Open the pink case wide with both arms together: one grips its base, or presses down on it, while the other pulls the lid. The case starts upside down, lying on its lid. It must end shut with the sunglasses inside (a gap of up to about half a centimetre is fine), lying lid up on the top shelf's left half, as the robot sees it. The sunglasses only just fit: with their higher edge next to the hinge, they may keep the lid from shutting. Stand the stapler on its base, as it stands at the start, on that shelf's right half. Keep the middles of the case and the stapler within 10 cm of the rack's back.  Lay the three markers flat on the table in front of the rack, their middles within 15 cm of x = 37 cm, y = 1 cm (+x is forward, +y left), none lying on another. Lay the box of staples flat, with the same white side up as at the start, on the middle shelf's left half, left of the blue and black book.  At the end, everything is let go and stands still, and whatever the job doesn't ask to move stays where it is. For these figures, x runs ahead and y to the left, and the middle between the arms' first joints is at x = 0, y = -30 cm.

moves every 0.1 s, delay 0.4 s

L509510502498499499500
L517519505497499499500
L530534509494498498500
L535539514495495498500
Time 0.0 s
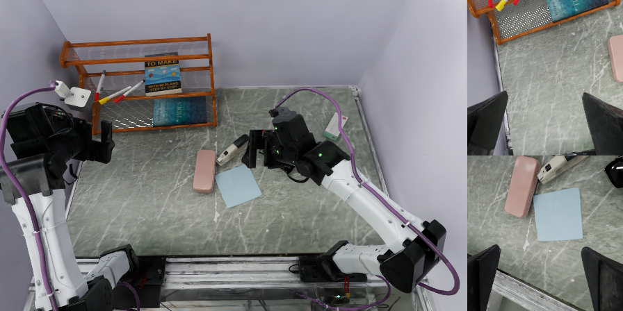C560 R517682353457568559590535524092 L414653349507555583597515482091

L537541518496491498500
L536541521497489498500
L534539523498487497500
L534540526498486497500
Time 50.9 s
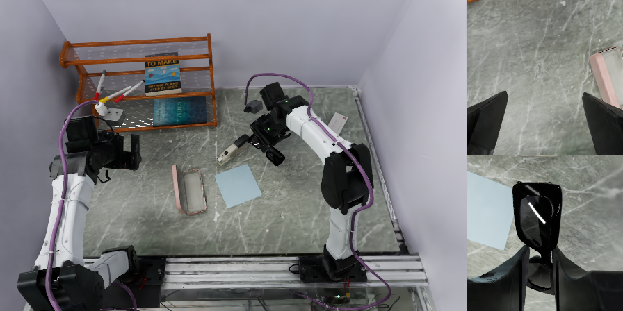C560 R525713379471593523574507567024 L420689358511572569599500485091

R465485484499514508500
R459487482499516509500
R465488486500512508500
R463489486500513508500
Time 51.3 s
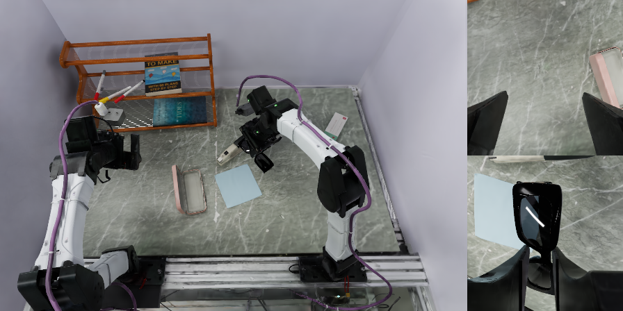C560 R515711373469593521579513559024 L420689358511572569599500485091

R463491487500514508500
R458493485500516509500
R464493488500512508500
R463497488500513509500
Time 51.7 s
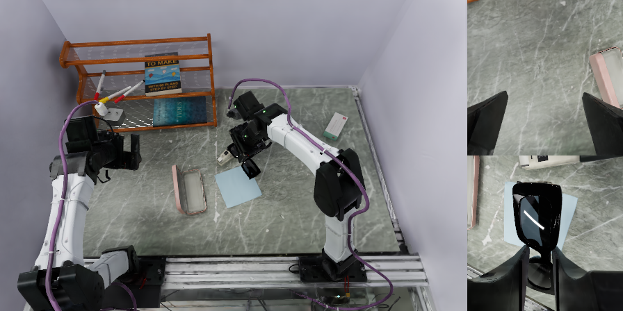C560 R505710367467592521584519551024 L420689358511572569599500485091

R464502488499514508500
R458506486498516509500
R465508486498512507500
R466516486497512506500
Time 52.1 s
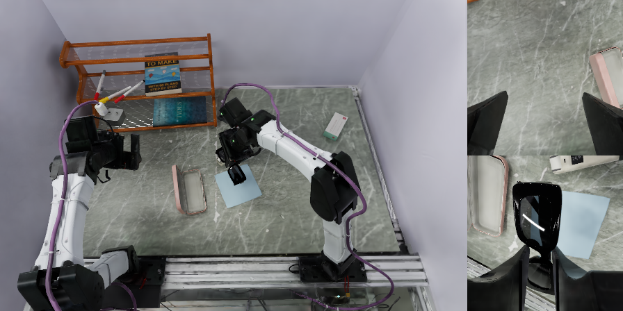C560 R495709363464591522587524544024 L420689358511572569599500485091

R467525488497513505500
R464532486496515505500
R471530487496512504500
R473529490497510503500
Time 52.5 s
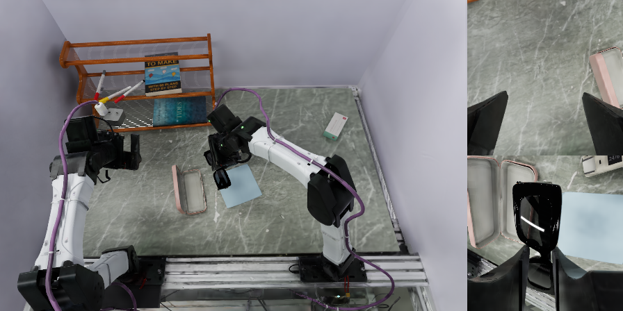C560 R485707359460588525589531535024 L420689358511572569599500485091

R477526495498509503500
R478526497499508503500
R479526495499507502500
R484521495499505502500
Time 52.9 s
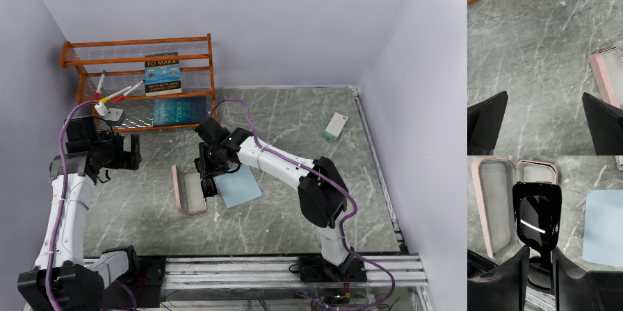C560 R476713354459587525590535526024 L420689358511572569599500485091

R488520497500505501500
R490519499500504501500
R491520499500503500500
R492522497
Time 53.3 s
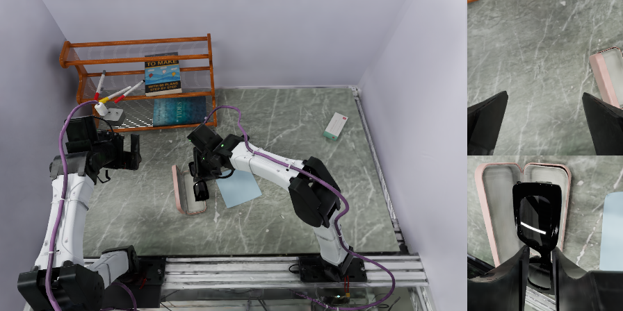C560 R470717353458587526590537521024 L420689358511572569599500485091

R492521497
R491518497
R491517498
R493514498
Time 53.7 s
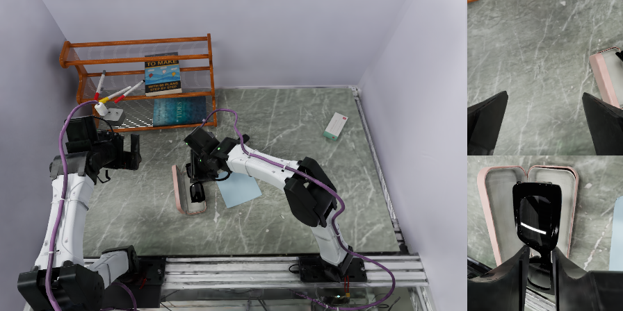C560 R467720353458587527590538519024 L420689358511572569599500485091

R494511499
R495508500
R496508500
R496508500
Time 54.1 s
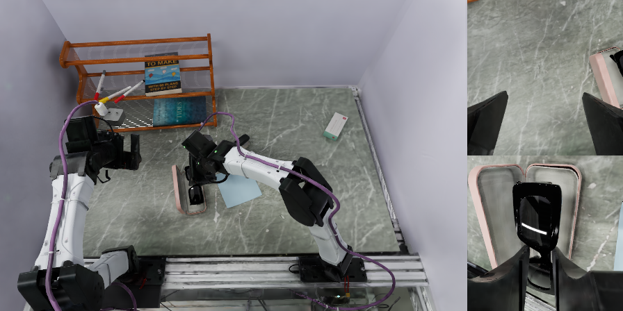C560 R466723352458587526591538519024 L420689358511572569599500485091

R496508500
R497508499
R499508498
R501507498
R503505499
